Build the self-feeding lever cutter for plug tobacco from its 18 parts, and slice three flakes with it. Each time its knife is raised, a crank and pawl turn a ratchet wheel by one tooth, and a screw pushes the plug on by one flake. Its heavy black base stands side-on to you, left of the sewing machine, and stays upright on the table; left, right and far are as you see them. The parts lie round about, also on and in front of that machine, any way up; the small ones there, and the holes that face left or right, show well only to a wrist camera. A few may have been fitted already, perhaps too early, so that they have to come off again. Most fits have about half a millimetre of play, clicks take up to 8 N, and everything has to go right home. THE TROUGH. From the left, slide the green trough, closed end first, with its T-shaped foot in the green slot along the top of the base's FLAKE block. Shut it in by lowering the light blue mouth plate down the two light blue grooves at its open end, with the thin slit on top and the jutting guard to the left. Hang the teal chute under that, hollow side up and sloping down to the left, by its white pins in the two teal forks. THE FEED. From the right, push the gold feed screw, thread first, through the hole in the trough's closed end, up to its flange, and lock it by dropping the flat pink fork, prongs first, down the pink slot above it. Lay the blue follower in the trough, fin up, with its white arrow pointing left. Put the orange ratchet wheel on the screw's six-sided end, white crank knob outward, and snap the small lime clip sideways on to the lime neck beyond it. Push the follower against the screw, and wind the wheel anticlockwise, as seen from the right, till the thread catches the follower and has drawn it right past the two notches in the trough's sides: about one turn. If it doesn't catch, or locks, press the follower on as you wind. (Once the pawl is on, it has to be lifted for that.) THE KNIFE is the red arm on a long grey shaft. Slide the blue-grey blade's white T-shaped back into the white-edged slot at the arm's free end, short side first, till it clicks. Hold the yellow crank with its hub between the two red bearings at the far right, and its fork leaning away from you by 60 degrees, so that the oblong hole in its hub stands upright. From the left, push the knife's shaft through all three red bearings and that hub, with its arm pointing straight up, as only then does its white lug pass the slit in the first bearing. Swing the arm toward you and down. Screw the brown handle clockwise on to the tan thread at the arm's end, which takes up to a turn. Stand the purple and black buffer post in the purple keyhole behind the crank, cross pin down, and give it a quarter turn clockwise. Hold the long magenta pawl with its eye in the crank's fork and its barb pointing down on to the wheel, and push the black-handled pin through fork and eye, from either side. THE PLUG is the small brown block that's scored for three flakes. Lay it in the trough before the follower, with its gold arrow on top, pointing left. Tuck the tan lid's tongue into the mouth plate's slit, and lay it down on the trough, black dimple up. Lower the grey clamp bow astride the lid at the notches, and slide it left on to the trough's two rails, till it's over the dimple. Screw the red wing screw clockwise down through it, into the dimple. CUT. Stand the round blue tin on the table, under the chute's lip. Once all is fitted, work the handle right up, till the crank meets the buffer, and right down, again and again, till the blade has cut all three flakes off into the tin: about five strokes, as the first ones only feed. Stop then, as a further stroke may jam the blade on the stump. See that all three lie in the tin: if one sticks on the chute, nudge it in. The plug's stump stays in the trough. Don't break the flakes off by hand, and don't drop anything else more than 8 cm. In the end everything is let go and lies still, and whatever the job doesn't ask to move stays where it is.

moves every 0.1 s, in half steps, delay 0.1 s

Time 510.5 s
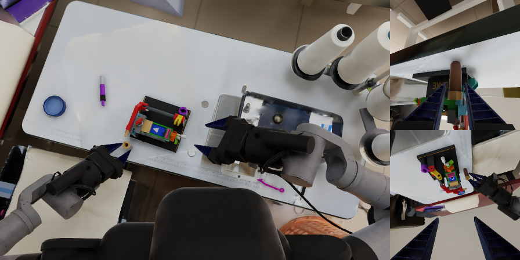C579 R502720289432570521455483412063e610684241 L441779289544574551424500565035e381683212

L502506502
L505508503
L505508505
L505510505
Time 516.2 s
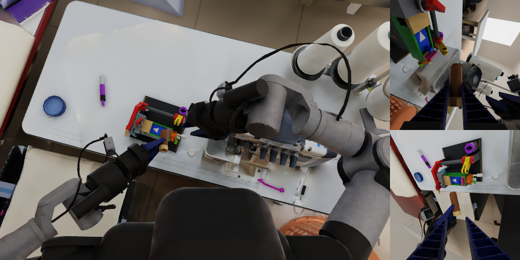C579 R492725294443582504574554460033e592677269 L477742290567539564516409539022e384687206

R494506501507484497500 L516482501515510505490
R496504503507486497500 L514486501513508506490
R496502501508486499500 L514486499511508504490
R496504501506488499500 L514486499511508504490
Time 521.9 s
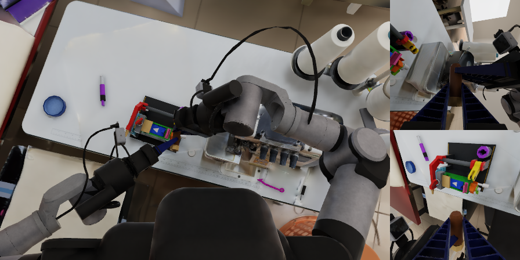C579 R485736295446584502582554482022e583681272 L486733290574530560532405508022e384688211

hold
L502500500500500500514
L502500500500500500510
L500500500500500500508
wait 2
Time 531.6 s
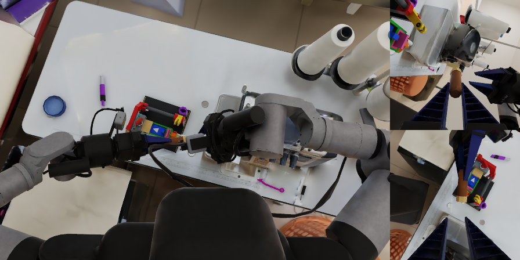C579 R502729287448585499476487596031e599668267 L481736288593528522520407531022e381675237

R526508495505496507500 L495502497490494492490
R528510495505496507500 L494502499490494492490
R530510496505496505500 L493500497488496492490
R529510495505496505500 L492500501488494492490
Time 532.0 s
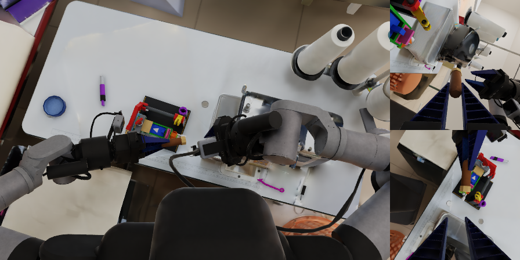C579 R506730286444583500473482595031e604667261 L480736288594525523515409538022e381676236

R526508495505498505500 L494500499491494494490
R513504495 L489504496483492487490
R504502499 L483504497474488478490
L477510496471484477490
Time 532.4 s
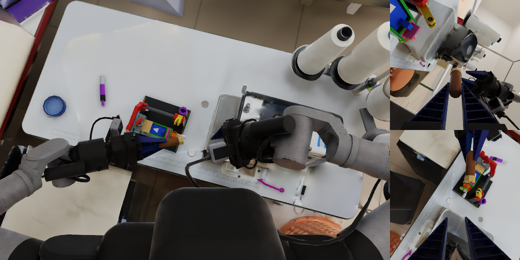C579 R510732285442581502472478594031e609666256 L478737287595519527503414551022e381679233

L477508494472484479490
L479508494471484477490
L479506496471484477490
L479508496471484477490
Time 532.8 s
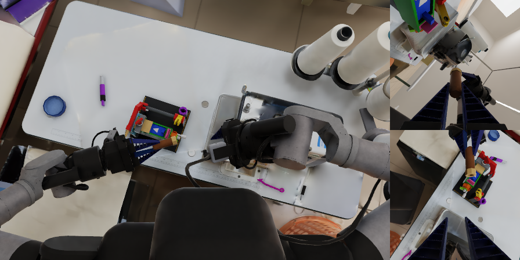C579 R510732285442581502472478594031e609666256 L473738286593510535483428567022e382683229

L479508496471484477490
L480510493471484477490
L478510492473484476490
L478510492473486475490
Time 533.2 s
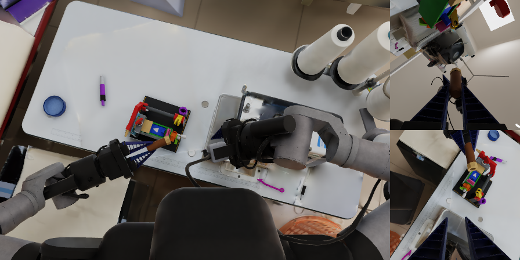C579 R510732285442581502473478594031e609666256 L469740286590502544464447577022e384687225

L479512494473486475490
L480512493473484476490
L480512491473484476490
L478510492473484475490
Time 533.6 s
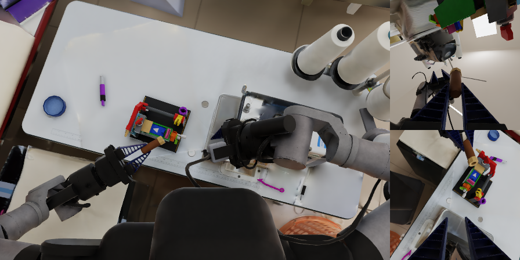C579 R510732285442581502473478594031e609666256 L464742284584496554448470580022e386691221

L479510494473484475490
L479512494473486475490
L479512494475486474490
L479512494475484474490
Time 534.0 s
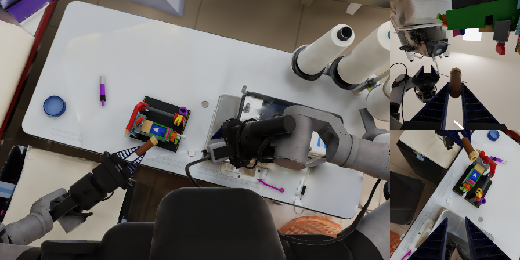C579 R510732285442581502473478594031e609666256 L460745283577493563436497577022e388694216

L478512492475484474490
L478512492474486472490
L478512492474486472490
L478514492477484474490
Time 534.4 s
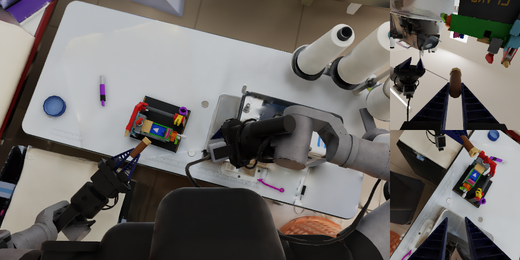C579 R510732285442581502473478594031e609666256 L455747282568492573430524568022e390696212

L478514492477484474490
L479514494476484472490
L477514494476484472490
L479514494479486473490
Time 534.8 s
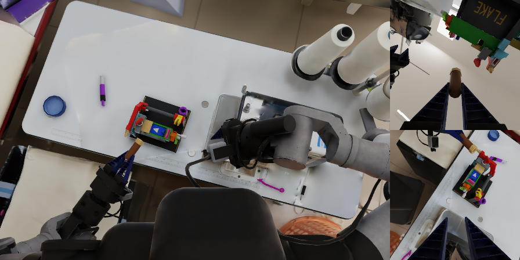C579 R510732285442581502473478594031e609666256 L451750281558493581431548553022e391698208

L480512493481488475490
L487508494487490482490
L487508496487490484490e508502476
L486508499487490482490
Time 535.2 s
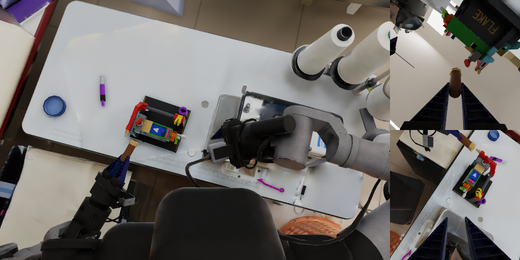C579 R510732285442581502473478594031e609666256 L447753280550495586435564542022e392699205

L486508499489490484490
L490506500492494487490
L492504501492494489490
L490506502492494489490
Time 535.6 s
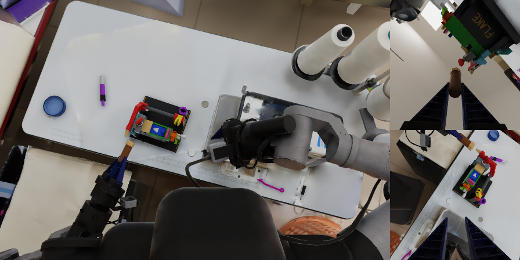C579 R510732285442581502473478594031e609666256 L445754280546497589440572533022e393699202

L490508502492494487490
L490508502492494489490e507502484
L492506499494494491490e507502482
L492504501495494493490
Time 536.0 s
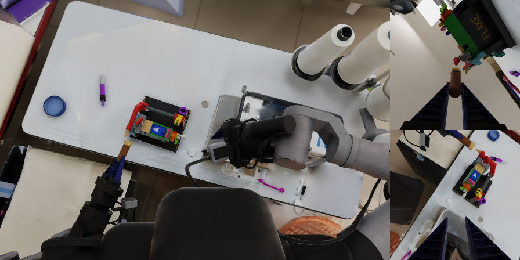C579 R510732285442581502473478594031e609666256 L443756280542499591444579527022e394699201

L493504503495496493490
L494502503497496493490
L494504503497496494490
L494504503497496494490
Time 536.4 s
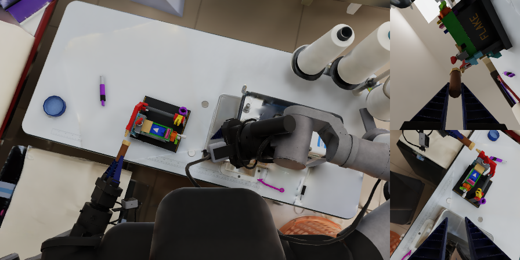C579 R510732285442581502473478594031e609666256 L443757281540500592447582523022e394699200

L493504503495496495490
L494504503495496495490
L495502505497498494490
L495502505497498494490
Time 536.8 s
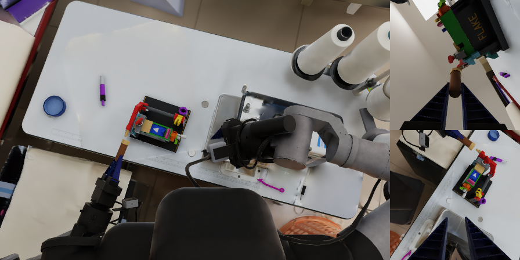C579 R510732285442581502473478594031e609666256 L442758281538501592450584520022e395699200

L495504505497496496490e504502491
L495502505497496496490e506502489
L496502503497496494490
L496502503497496494490
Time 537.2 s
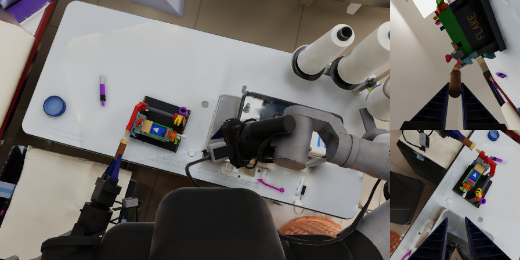C579 R510732285442581502473478594031e609666256 L441759282536502593452586517022e395700199

hold
hold
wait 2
L499500506500500498490
L502502512498502498490
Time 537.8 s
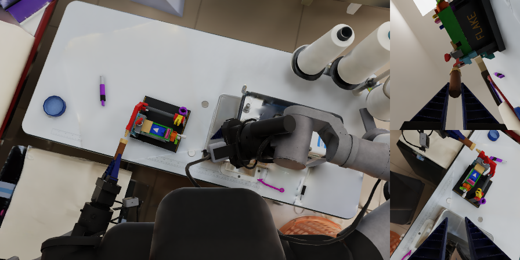C579 R510732285442581502473478594031e609666256 L441759282535503593454587515022e395700199

L503502516
L503498518
L505498515
L505498513
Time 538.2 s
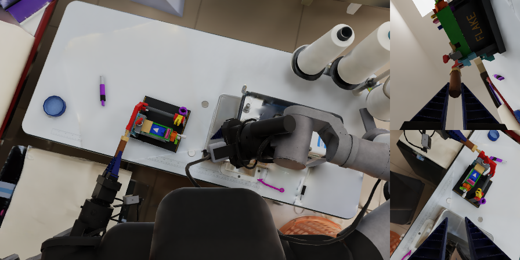C579 R510732285442581502473478594031e609666256 L441759285536504593454587515022e395700200

L504498511
L502498512
L504498511
L504498511
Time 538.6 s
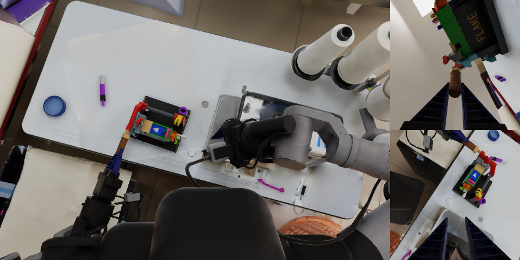C579 R510732285442581502473478594031e609666256 L442759286536504593454587515022e395700200

L501498508
L501498504
hold
hold
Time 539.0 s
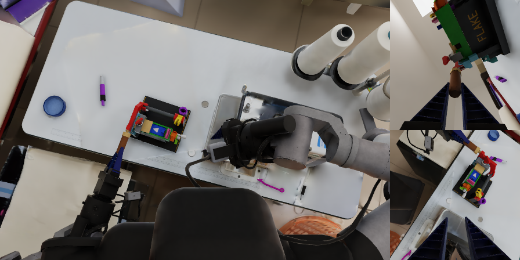C579 R510732285442581502473478594031e609666256 L442759287536503593454587515022e396701200

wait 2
L501500504510500522504
L501500504517500548500
L498502502522500565500
L498502502524500575500
L498504502525500579500
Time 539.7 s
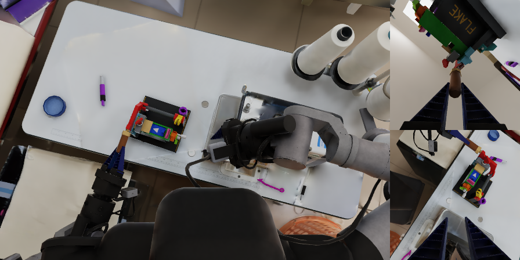C579 R510732285442581502473478594031e609666256 L442759288535504594420554527022e397701199

L498504502527500578500
L498502502527500580500
L498504500526498583500
L498502500521498567500
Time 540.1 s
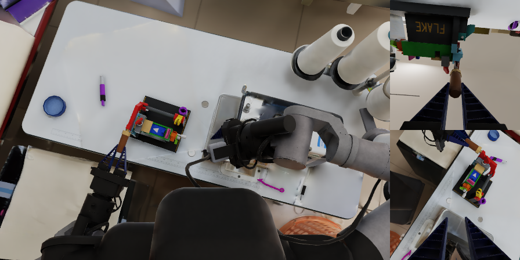C579 R510732285442581502473478594031e609666256 L442759288532505595406492532022e399702195

L498502500518500554500
L498502500509500529500
L500504498501500508500
hold
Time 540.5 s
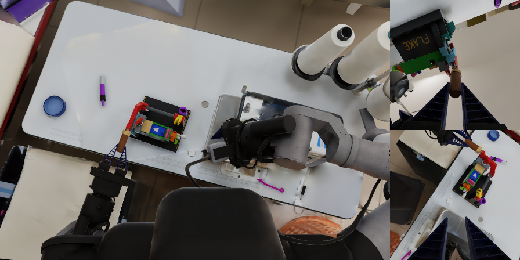C579 R510732285442581502473478594031e609666256 L441759289530504595410468530022e401703193

hold
hold
L500502498503500526500
L500504498507498550500
L498500500516496566500
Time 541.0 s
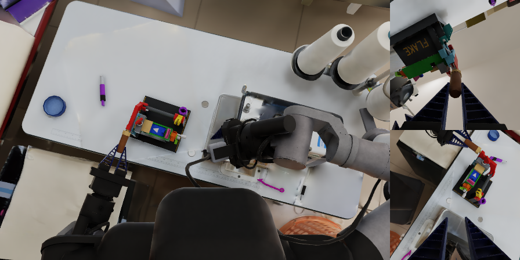C579 R510732285442581502473478594031e609666256 L441759288528507596418450528022e402702191

L498498502524498577500
L498498502524500575500
L498500500523500569500
L498502500523498567500
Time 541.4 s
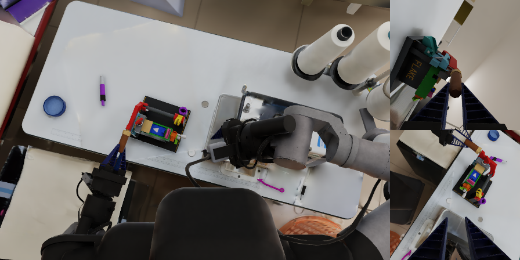C579 R510732285442581502473478594031e609666256 L441759289525504597458410515022e406703186

L498500500523498569500
L500500500518500552500
L500502500511500535500
L500500500505500517500
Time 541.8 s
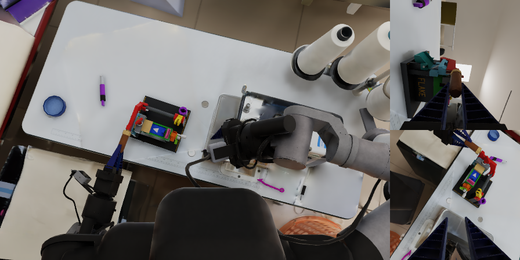C579 R510732285442581502473478594031e609666256 L441758289523500597496400501022e410705184

hold
hold
hold
L500500500507500527507
L500500500516498552500
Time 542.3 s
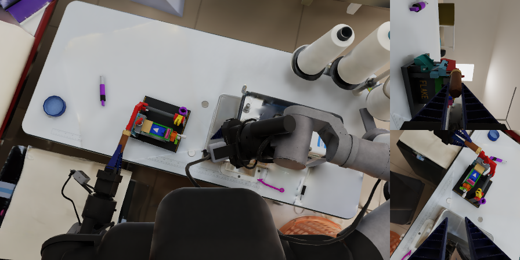C579 R510732285442581502473478594031e609666256 L441758289523500597507400498022e412705183

L500500502520498565500
L500500500523498571500
L498500500526500573500
L498498500526500573500
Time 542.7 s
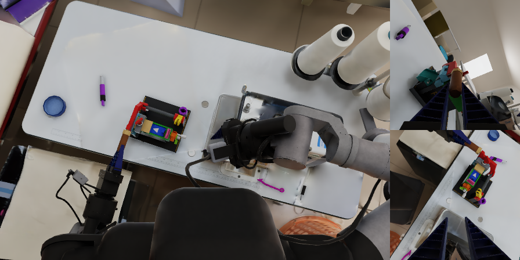C579 R510732285442581502473478594031e609666256 L442758289524495597555418483022e417707182

L498496502526498573500
L500496500526498573500
L500498500526500573500
L500496500526500573500
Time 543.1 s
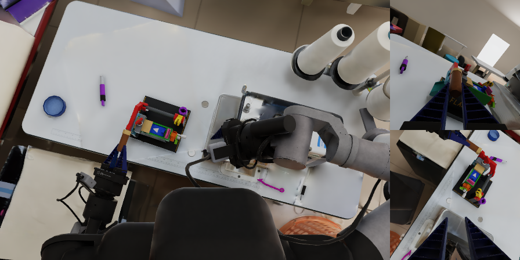C579 R510732285442581502473478594031e609666256 L442758289528491596589464471022e422709181

L500496502526500573500
L500498500526500573500
L500498500526500573500e501504506
L500496502528500572500e497502505
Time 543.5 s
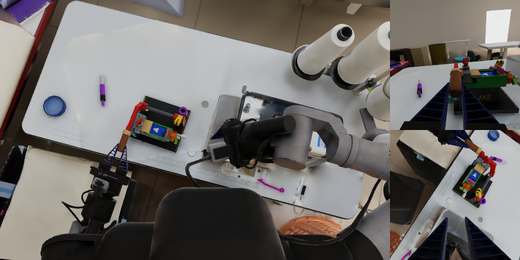C579 R510732285442581502473478594031e609666256 L442758289533491594593523470022e425710182

L502498502527500570500
L502498502526500573500
L502498500526500573500
L502498500526500573500
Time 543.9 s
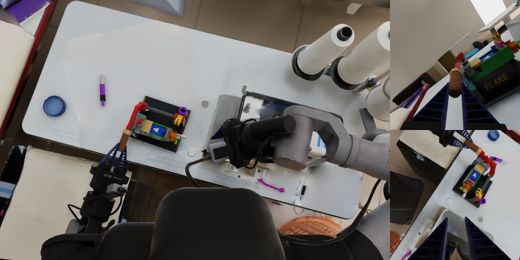C579 R510732285442581502473478594031e609666256 L443758289538492592570568477022e426711182

L502498500526500573500e498498498
L504498501526500573500e495498497
L504500501526502574500
L502500500529500580500
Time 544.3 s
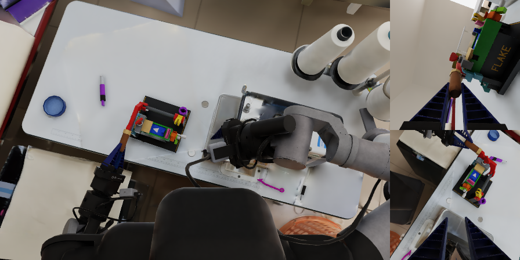C579 R510732285442581502473478594031e609666256 L443759289542497591515599496022e428711182

L500500500525500569500
L500500498518500554500
L500498498510500531500e547510501
L496496499504498511500
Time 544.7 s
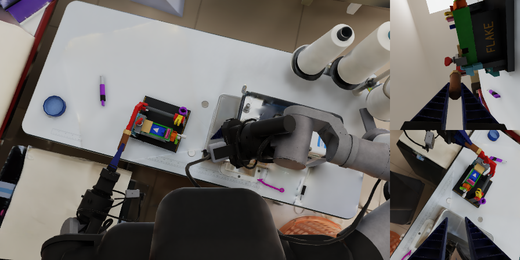C579 R510732285442581502473478594031e609666256 L444759289542502591475596509021e434712181

L498498498
hold
hold
hold
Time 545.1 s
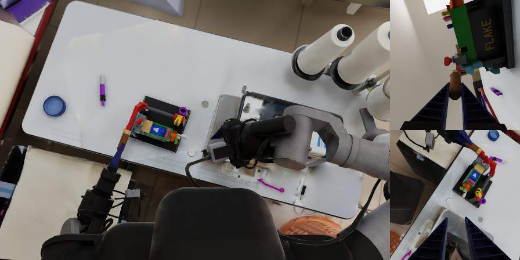C579 R510732285442581502473478594031e609666256 L444759290542502591473596510021e436713181

hold
L498498498502500500514
L498498498502500500513
L502500502500500500508
hold
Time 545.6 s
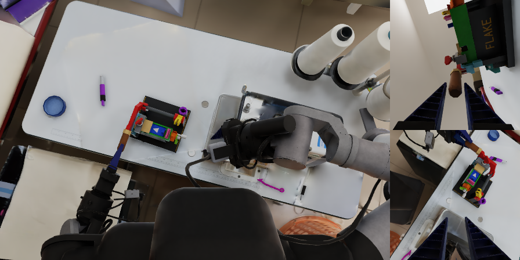C579 R510732285442581502473478594031e609666256 L443759289542502591473596511033e437713181

hold
hold
L492500479
L482500459
L474504446
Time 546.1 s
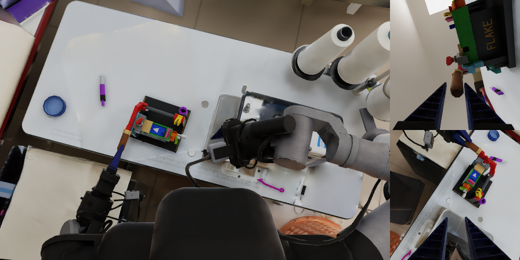C579 R510732285442581502473478594031e609666256 L442758286542501591474596511033e437712180

L474502446
L476506470494494489500
L477510494488488478500
L481508518487486472487
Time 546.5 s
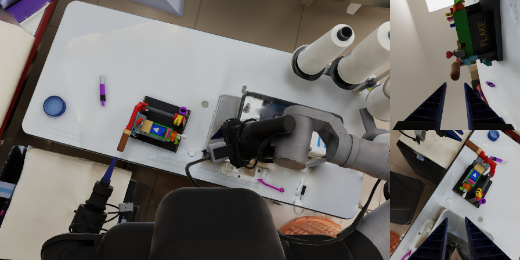C579 R510732285442581502473478594031e609666256 L437759280538502592481598506033e438710177

L483508528486484470487
L486508535488484470492
L486508535488484470500
L486508535488484470500e484500503
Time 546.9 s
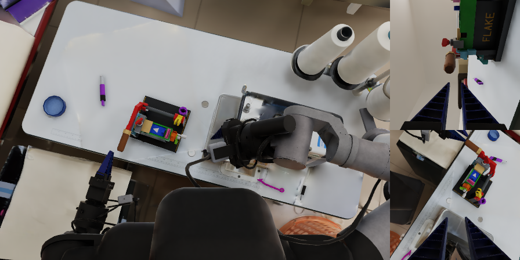C579 R510732285442581502473478594031e609666256 L434762286528504596504600495021e438711178

L486508535488484470500e478498500
L492512532486488468500
L490510534488486468500
L486510535488486470500
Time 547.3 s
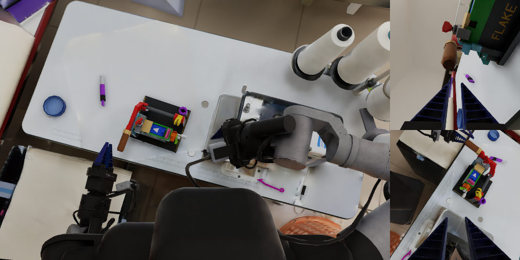C579 R510732285442581502473478594031e609666256 L430764292518508598528595487021e436711179

L486510535488486468500e481504510
L486510533490486467500e476502511
L492512532490486467500
L490512532488486468500
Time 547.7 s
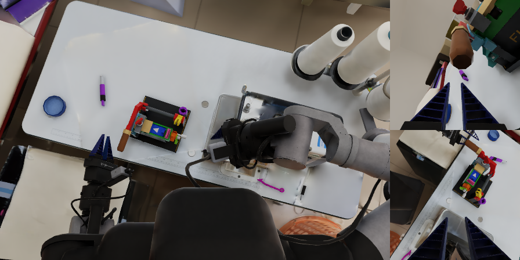C579 R510732285442581502473478594031e609666256 L427767298510513599549586484021e434712181

L488510533490486469500
L488510533490486469500
L488514533490484467500
L488514533490486467500
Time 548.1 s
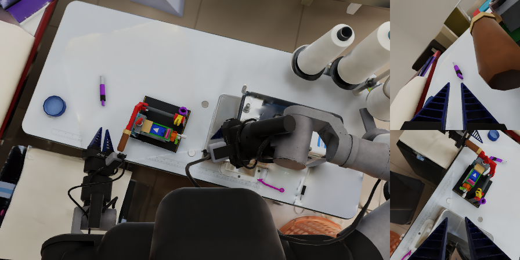C579 R510732285442581502473478594031e609666256 L424770305502520598572568484021e433714184

L488514533490486467500e484508521
L490514532490486469500
L494516532490486469500
L492518532490484467500
